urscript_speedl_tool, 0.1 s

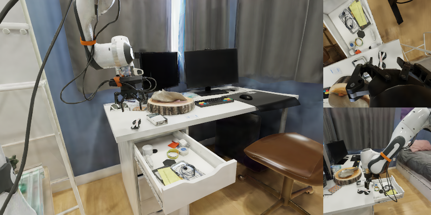R -163 234 787, 7 100 0, -100 7 -3, 87. Camera 343, -2 28 96, 100 6 0

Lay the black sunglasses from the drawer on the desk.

halt
